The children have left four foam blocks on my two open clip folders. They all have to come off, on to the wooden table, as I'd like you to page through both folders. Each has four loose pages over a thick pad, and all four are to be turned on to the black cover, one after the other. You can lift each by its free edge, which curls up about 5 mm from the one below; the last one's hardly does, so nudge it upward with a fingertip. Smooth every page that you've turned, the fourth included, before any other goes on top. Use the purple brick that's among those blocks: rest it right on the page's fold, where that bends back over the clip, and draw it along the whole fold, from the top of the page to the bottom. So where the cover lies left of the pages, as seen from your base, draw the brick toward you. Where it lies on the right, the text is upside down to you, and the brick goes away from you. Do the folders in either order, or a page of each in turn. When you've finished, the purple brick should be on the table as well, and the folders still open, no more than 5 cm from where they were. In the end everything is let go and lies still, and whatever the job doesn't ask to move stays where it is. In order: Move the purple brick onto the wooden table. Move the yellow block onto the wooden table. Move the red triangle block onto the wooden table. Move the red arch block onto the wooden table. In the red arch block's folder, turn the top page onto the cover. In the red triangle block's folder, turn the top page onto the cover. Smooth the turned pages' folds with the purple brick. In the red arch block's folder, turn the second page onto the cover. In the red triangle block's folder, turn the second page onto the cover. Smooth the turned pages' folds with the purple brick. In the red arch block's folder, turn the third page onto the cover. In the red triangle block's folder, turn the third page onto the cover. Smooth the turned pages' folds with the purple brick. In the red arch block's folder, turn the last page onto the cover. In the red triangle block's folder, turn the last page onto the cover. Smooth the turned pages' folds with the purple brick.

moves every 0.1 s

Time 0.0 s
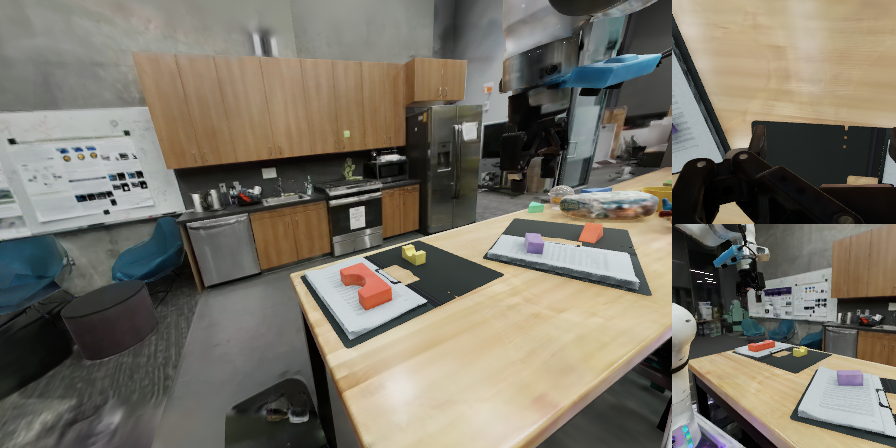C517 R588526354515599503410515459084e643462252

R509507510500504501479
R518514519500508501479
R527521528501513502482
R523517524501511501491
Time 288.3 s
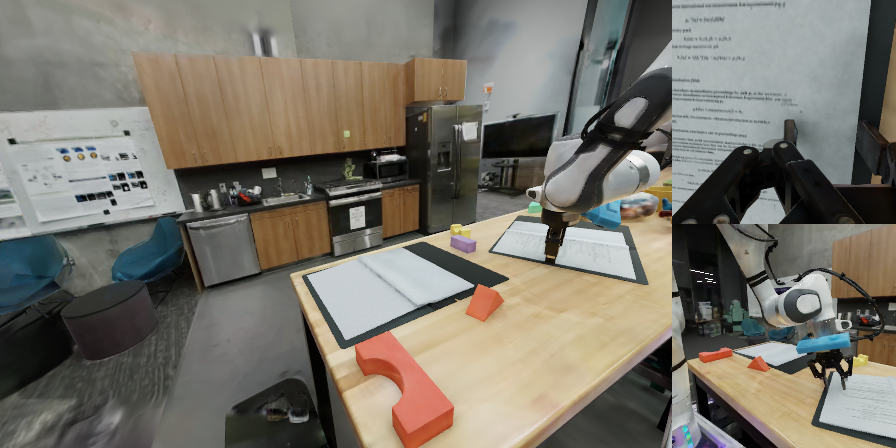C517 R651590403517597517428524434045e629454305

R499500503
hold
hold
hold
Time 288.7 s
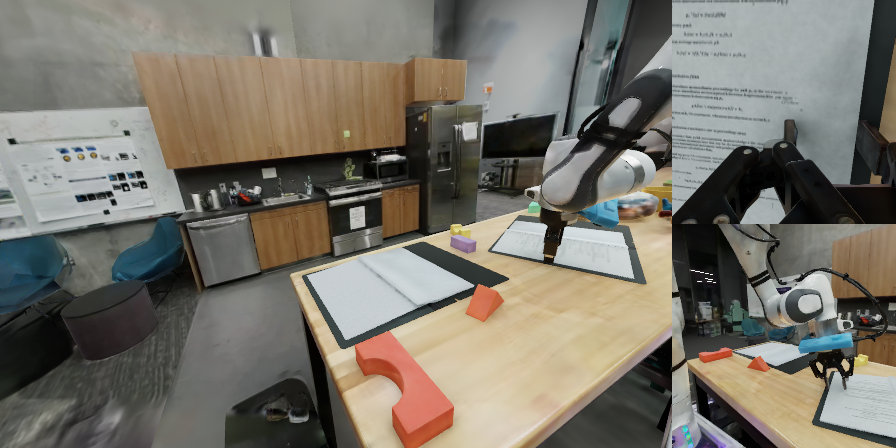C517 R651590404516597516429523433045e629454306

hold
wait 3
R501499499502500498500
R501498499504500496500
R502496500507501493500
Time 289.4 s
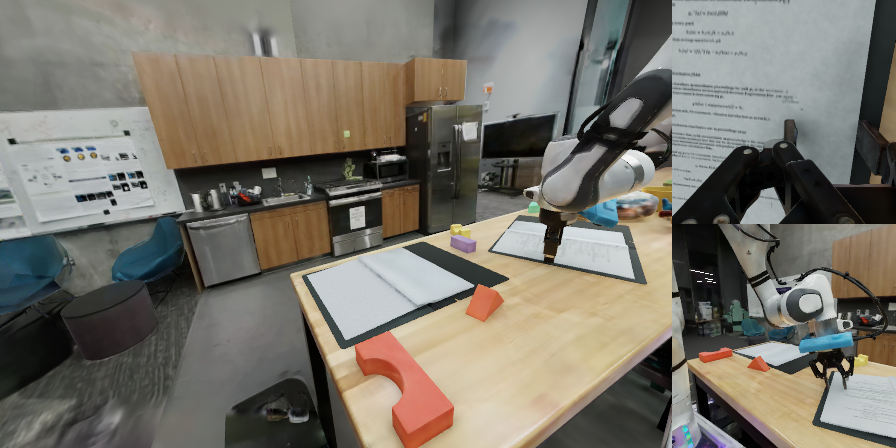C517 R651590405518597516431525432045e629454306

R502495500509502492500
R501495500511502492500
R500494498512502492500
R499494497513501493500
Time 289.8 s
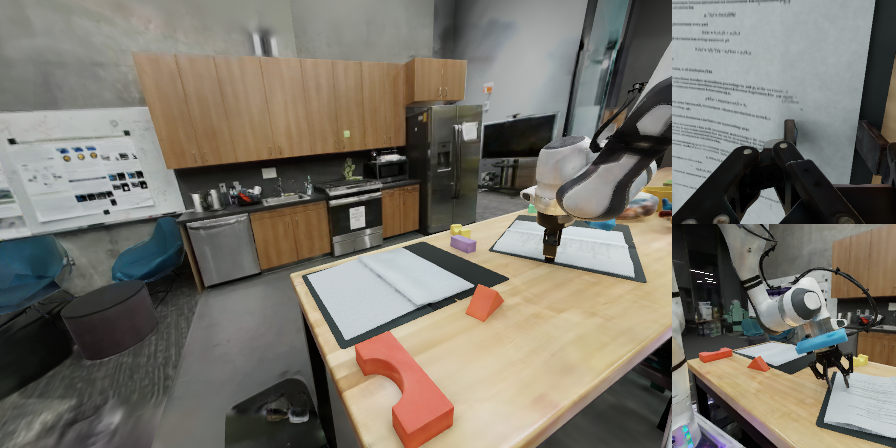C517 R653589406529593523434537434045e629454306

R497494497513501493500
R496494496513501494500
R495494495512501494500
R494495495512501494500
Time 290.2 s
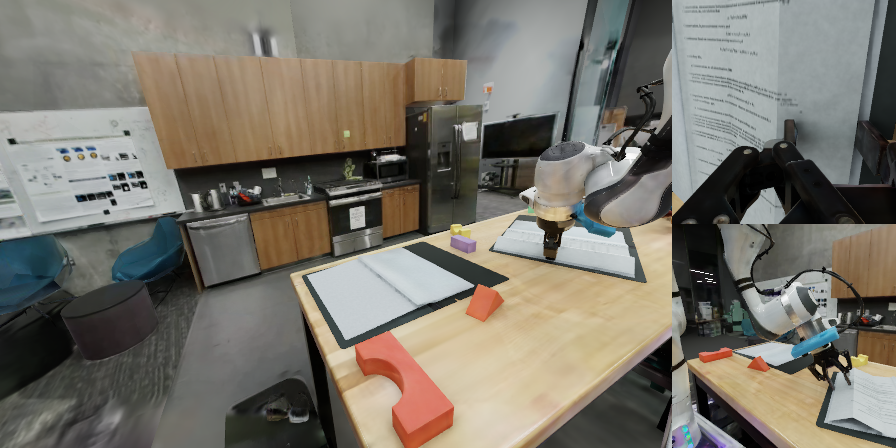C517 R654587407538586533439550439045e629453305

R494495495512501494500
R495494495511501494500
R497494495511501493500
R498494496510501494500
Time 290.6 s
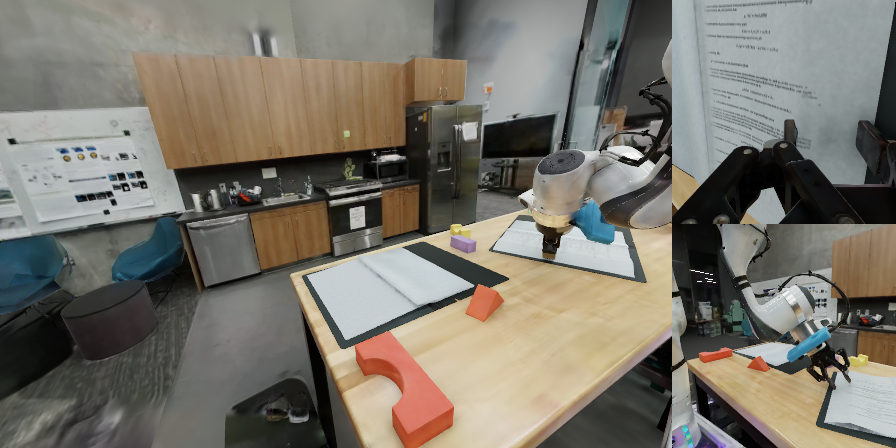C517 R654586408545579541444561444045e629453305

R497495496509501495500
R497495496507501497500
R497495496506501498500
R497495496504500499500
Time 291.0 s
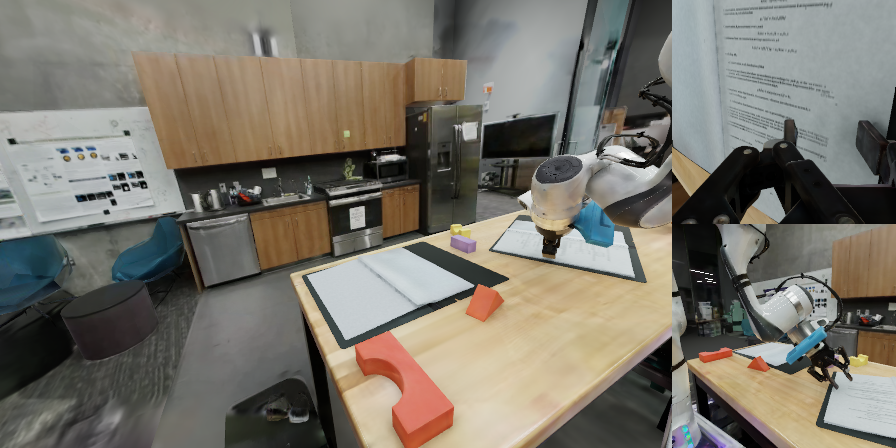C517 R655585408549575545447567448045e628453304

R498496497504500500500
R498496497503500501500
R498496498502500502500
R497498497
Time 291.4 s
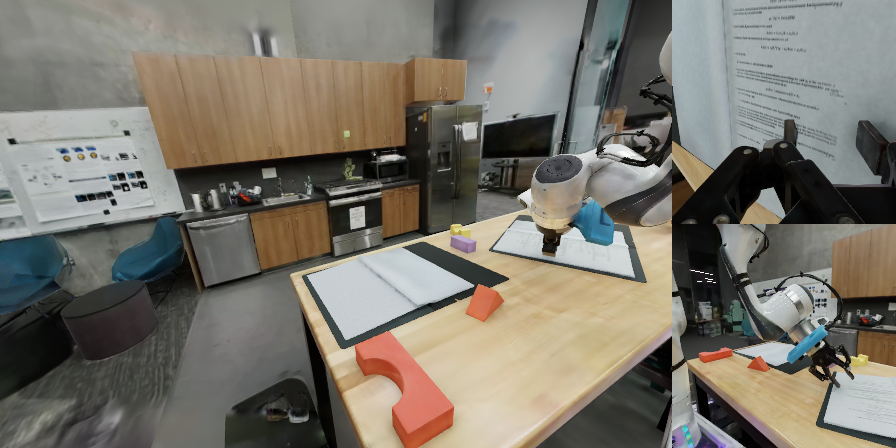C517 R656583409550573546447568449045e628453304

R497499495
R497500493
R496501493
R496501493
R496501493
R496501493
R495502493
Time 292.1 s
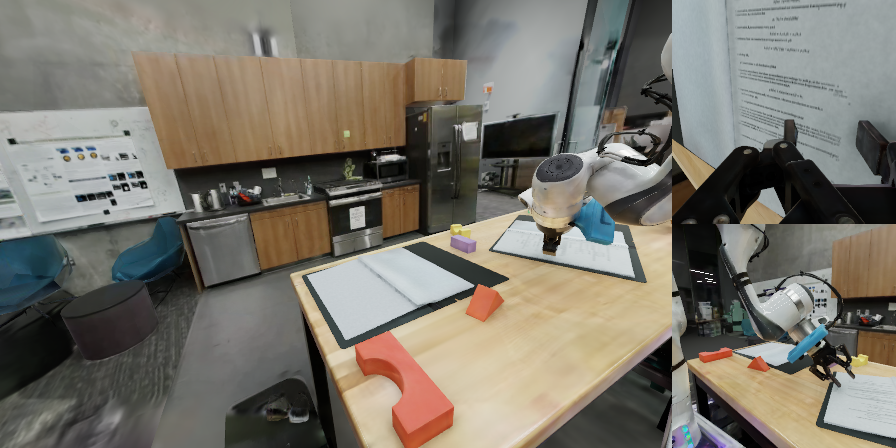C517 R656583409550573546447568449045e628453304

R495501494
R496501496
R498500498
hold
